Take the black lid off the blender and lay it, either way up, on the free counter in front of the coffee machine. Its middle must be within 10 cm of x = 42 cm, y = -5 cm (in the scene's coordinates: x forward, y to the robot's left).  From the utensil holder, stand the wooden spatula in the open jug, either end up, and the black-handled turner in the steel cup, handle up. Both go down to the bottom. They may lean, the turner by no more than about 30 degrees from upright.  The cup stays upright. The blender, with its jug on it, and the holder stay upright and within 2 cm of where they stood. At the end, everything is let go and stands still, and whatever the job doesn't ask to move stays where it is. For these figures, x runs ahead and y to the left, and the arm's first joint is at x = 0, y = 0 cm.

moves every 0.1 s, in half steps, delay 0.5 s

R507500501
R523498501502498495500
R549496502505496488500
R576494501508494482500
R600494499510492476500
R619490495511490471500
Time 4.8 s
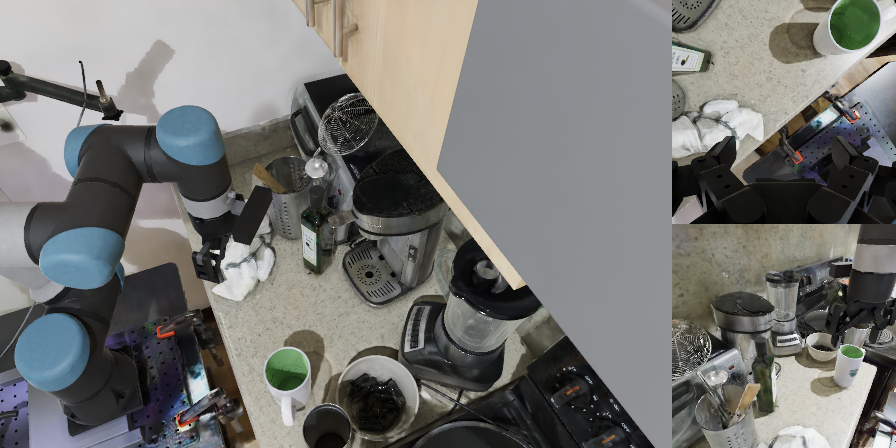C554 R451677362499600499471498404085

R634484494510488465500
R644478488508488461500
R650474481506486458500
R650468473503484457500
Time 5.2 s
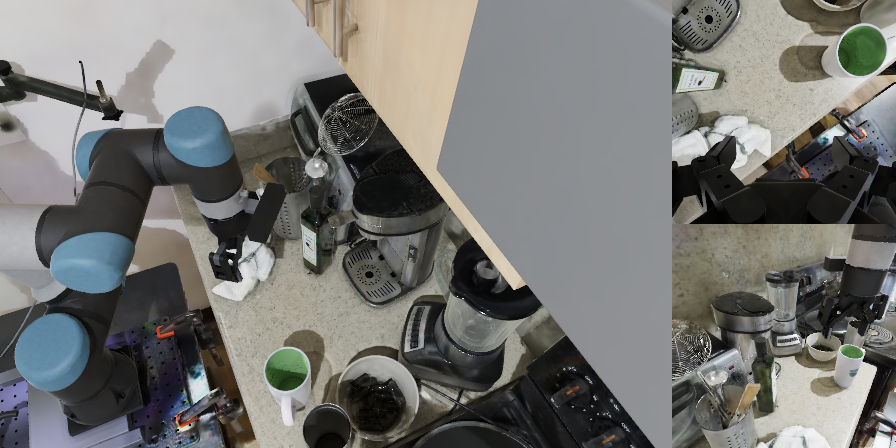C554 R463676362509600503475505403085

R648464470502482455500
R642460464498482455500
R633460460495482455500
R620458456492484454500
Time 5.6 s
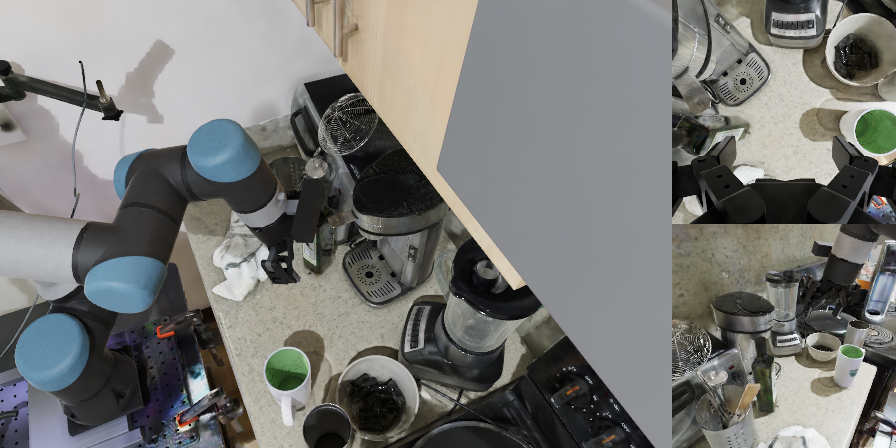C554 R490672360533594510485515402085

R605460458492484457500
R591462458489486460500
R576468460488486466500
R562474463488490470500
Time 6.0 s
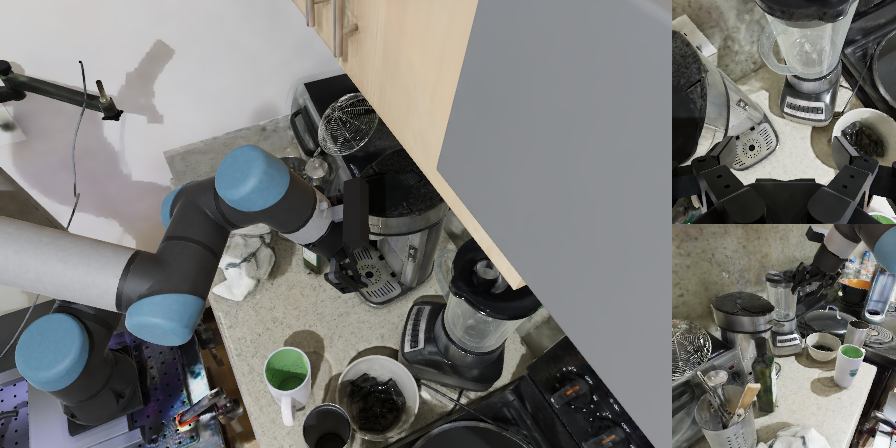C554 R516664354558580514501517401085

R545480470491492475500
R534486479492494482500
R520492487494496490500
R508500493
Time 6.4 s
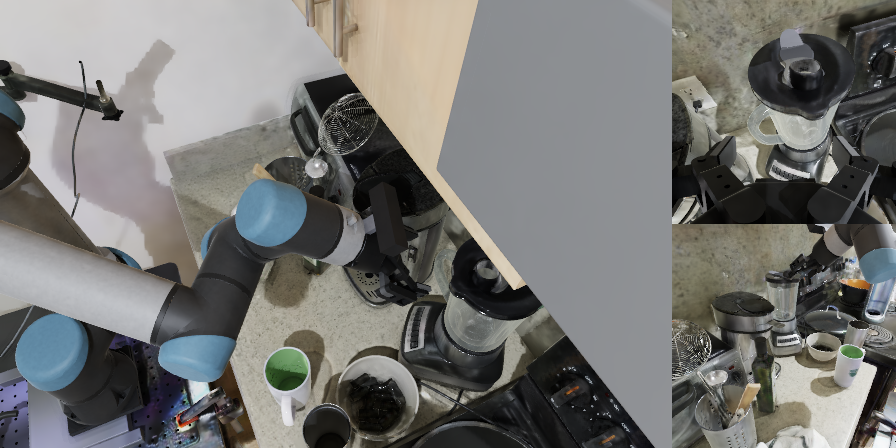C554 R534656346576563516514508401085

R501504497
R500504500
R500504500
R500506500
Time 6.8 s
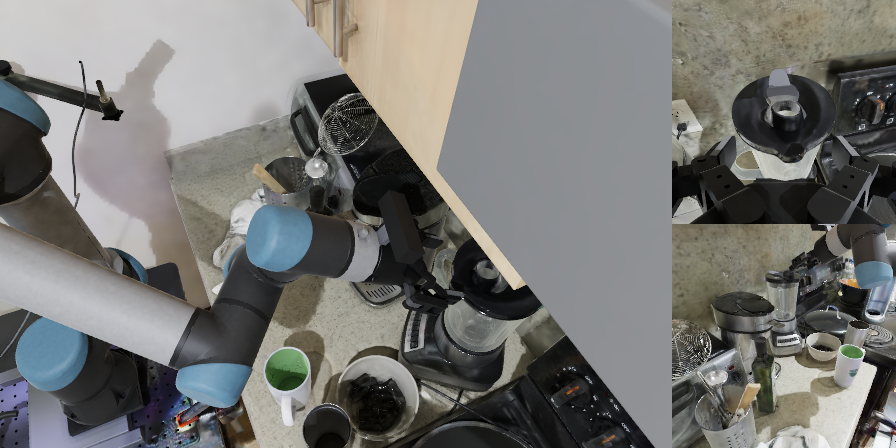C554 R541652342583553516519500402085

R500504500
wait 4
R513504502500500500492
R524506505500500500492
R532506507500500500492
R524502505
R525502504502500499486
R528502505502500499487
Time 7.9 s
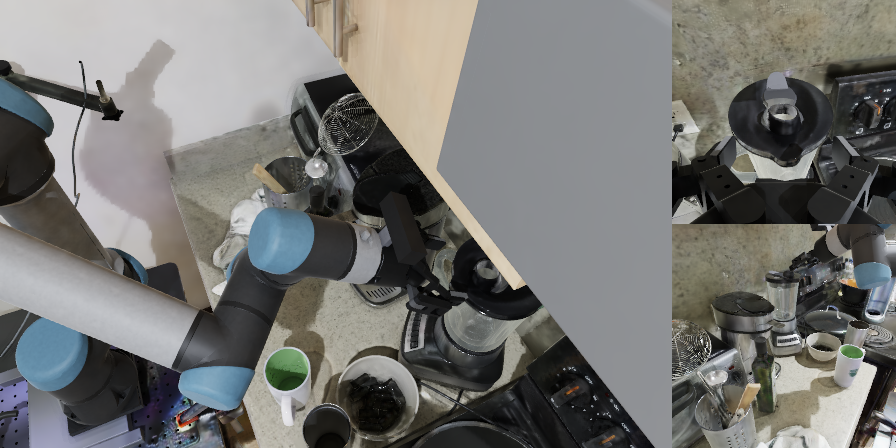C554 R541653342583553516519500402085

R534504508500500500487
R533504509
R532504507
R526502506
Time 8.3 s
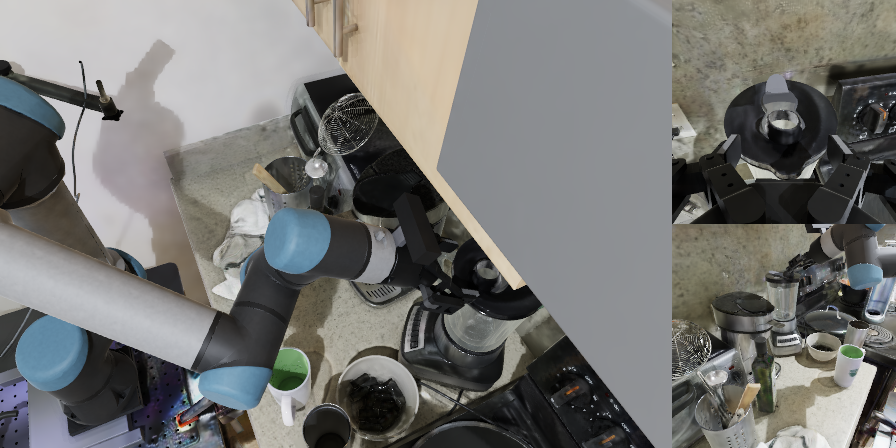C554 R546654343583554516519500402076

R526504506501500497492
R524508507501500497492
R527510508501500497493
R516504505
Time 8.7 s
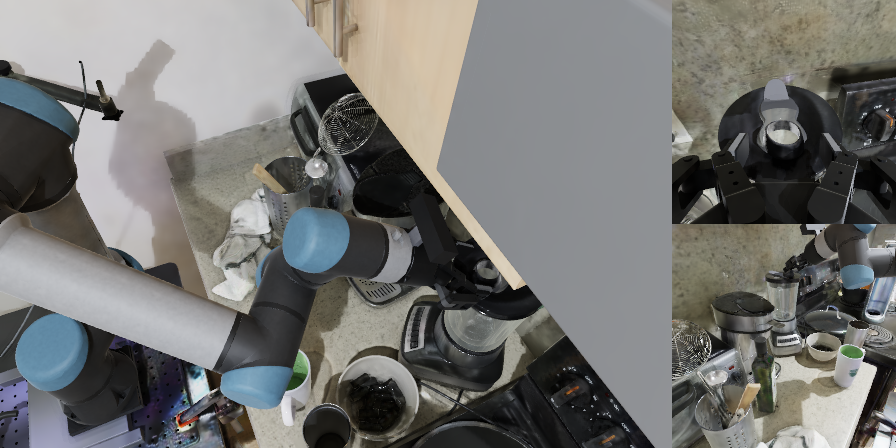C554 R552656344583554516519500402064

R508498502500500500460
R503496501500500500460
R501496502500500500460
R501494502499500498460
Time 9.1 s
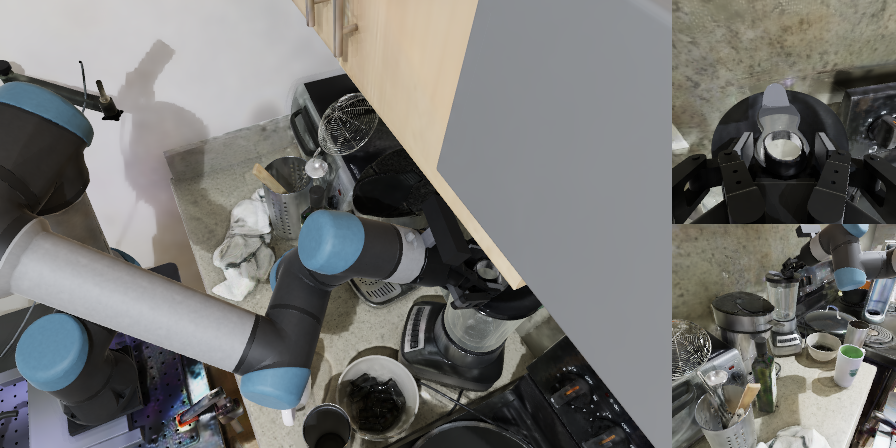C554 R556658345583553517519500402056

R500496500500500500463
R500496500500500500463
R500496500500500500463
R500496500
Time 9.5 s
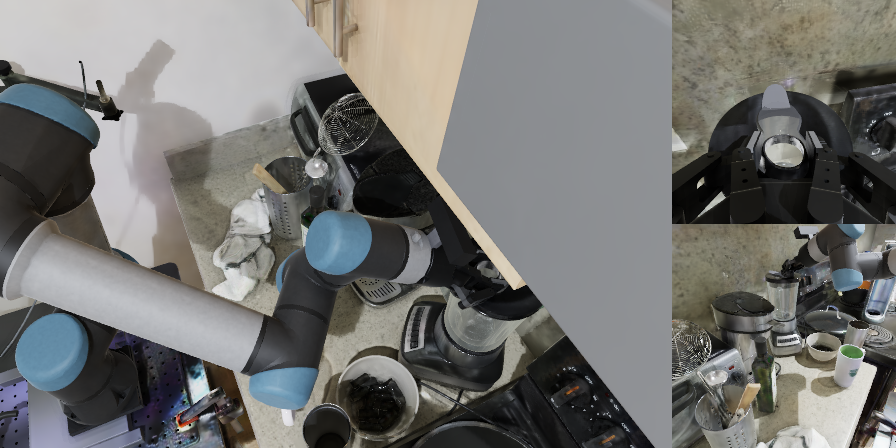C554 R557658345583553517519500402037

hold
hold
hold
R500482500500500496490
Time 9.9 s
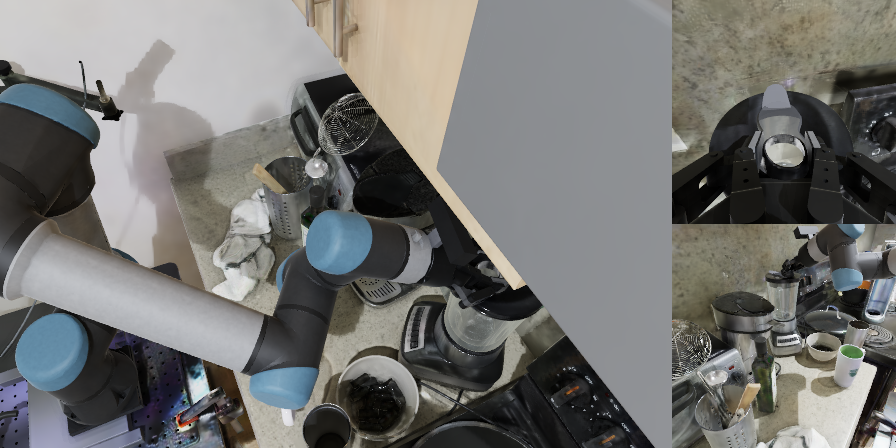C554 R558658345583554517519500402037

R500466500501500493490
R500452500501500490490
R500450500503500489490
R500454500503500489490
R502460499502500492490
R501476497
R501488497
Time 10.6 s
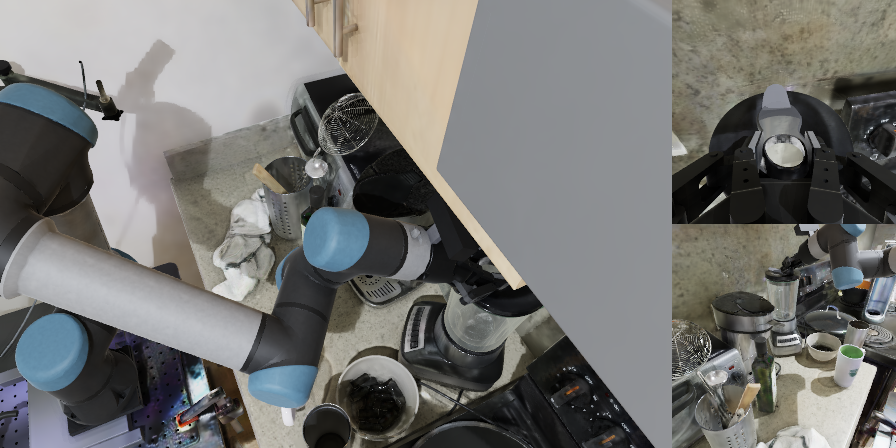C554 R558653345585551517520500402037

hold
hold
hold
hold
